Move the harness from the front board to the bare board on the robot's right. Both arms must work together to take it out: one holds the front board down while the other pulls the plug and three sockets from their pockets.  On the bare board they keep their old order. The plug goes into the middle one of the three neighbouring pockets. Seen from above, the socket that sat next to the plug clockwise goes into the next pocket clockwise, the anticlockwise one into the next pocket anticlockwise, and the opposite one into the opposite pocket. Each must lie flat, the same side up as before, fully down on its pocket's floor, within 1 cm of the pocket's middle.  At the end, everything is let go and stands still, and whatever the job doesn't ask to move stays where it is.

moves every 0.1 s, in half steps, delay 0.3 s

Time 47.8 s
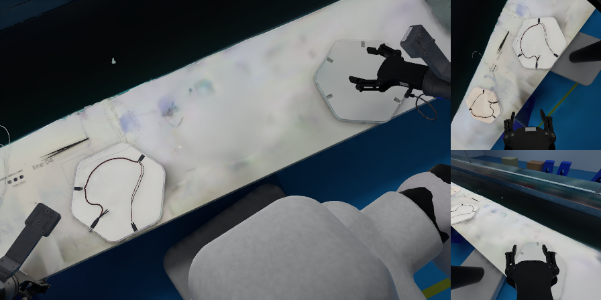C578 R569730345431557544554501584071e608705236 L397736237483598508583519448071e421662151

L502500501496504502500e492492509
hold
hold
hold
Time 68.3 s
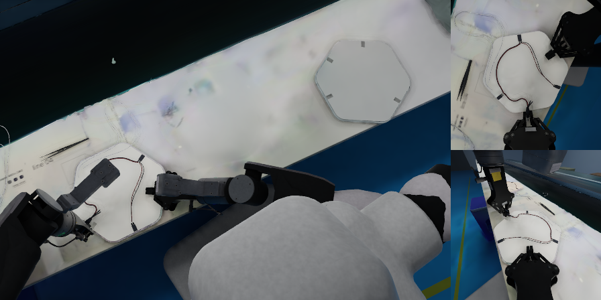C578 R450770282413549506506500600000e585722259 L415769261500600500574500433009e402653198

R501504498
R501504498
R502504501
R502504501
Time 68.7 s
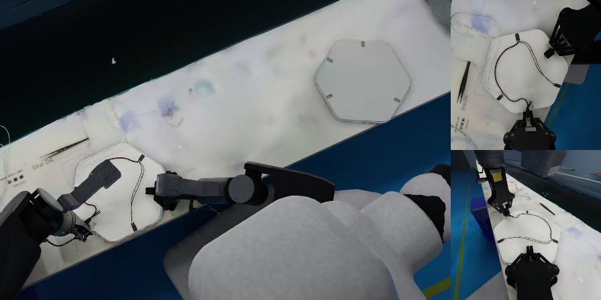C578 R450770282413549506506500600000e585722259 L415770261500600500572500431009e402653199

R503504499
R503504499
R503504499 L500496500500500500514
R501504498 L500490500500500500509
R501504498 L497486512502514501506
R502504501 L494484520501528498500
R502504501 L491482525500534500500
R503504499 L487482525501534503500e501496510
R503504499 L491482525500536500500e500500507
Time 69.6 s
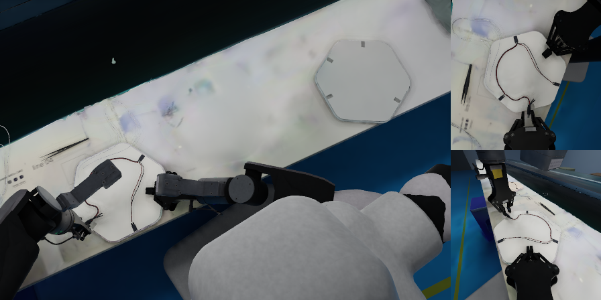C578 R450770282413549506506500600000e585722259 L415768263500600500567500426017e402652200

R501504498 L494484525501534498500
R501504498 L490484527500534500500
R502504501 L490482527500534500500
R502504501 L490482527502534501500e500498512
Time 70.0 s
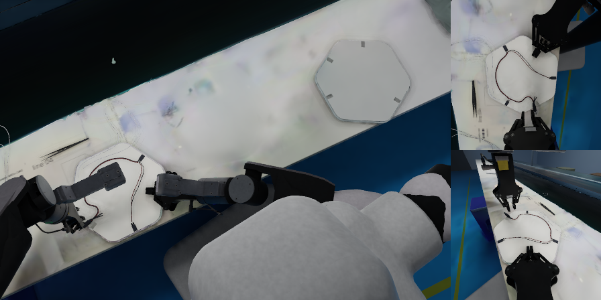C578 R450770282413549506506500600000e585722259 L413764268500600500545500411017e402650203

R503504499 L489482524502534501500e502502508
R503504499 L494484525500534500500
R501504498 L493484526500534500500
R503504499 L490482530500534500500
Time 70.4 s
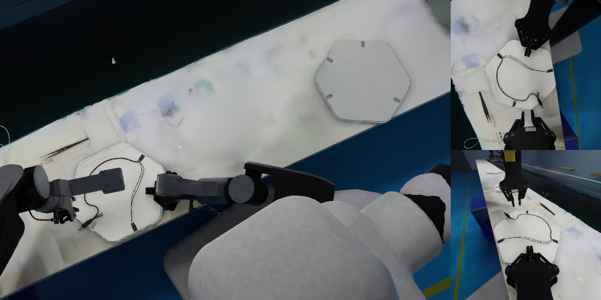C578 R450770282413549506506500600000e585722259 L411761273500600500521500402017e402648206

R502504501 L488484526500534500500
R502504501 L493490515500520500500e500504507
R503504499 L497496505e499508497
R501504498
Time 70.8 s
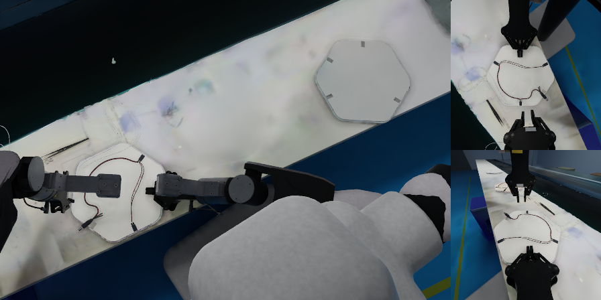C578 R450770282413549506506500600000e585722259 L409757278501600500495500400017e403647209

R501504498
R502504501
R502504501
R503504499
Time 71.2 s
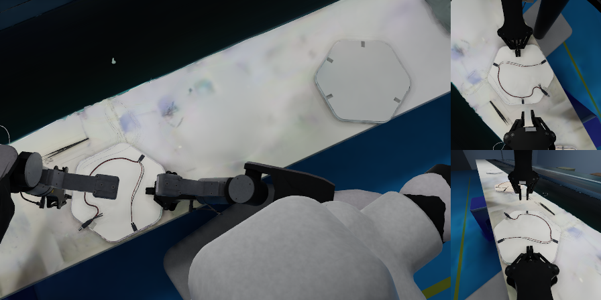C578 R450770282413549506506500600000e585722259 L409756280500600500490500401017e403648211

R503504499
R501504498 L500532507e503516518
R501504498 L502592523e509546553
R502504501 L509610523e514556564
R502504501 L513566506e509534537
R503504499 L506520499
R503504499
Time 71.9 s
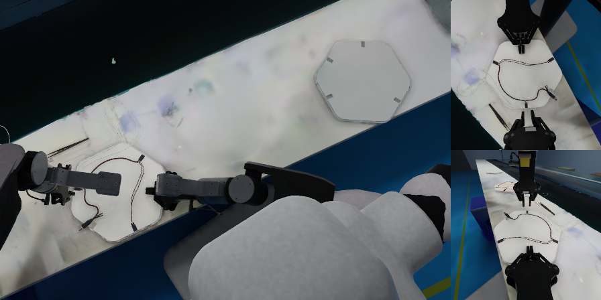C578 R450770282413549506506500600000e585722259 L408767283500600501490501400017e404651215

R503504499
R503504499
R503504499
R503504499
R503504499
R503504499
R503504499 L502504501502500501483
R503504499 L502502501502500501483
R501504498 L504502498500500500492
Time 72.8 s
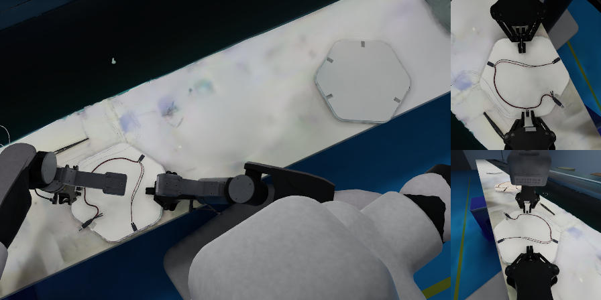C578 R450770282413549506506500600000e585722259 L409771283501600500490500401017e405655219

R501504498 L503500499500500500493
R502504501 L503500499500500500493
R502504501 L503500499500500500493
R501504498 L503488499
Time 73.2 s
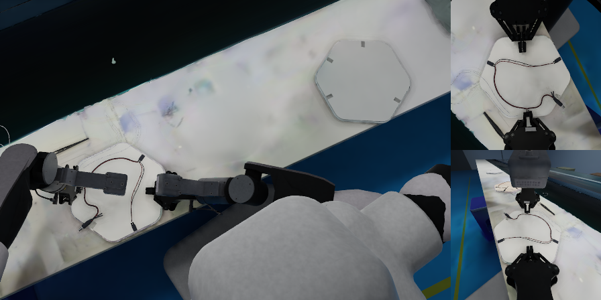C578 R450770282413549506506500600000e585722259 L409772283500600501490501400008e405655219

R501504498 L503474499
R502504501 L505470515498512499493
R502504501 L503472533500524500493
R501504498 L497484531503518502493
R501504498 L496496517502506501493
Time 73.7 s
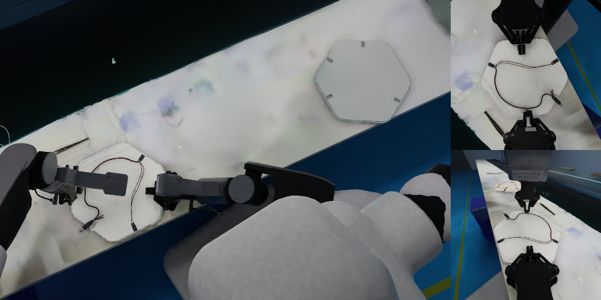C578 R450770282413549506506500600000e585722259 L410769283501600500488500401008e404654218

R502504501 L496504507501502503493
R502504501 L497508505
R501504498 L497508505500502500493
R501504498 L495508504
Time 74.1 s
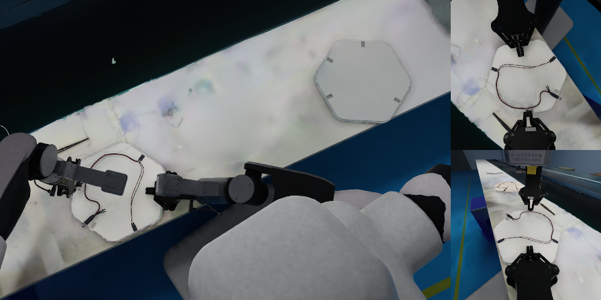C578 R450770282413549506506500600000e585722259 L411767287501600500479500402008e405653221

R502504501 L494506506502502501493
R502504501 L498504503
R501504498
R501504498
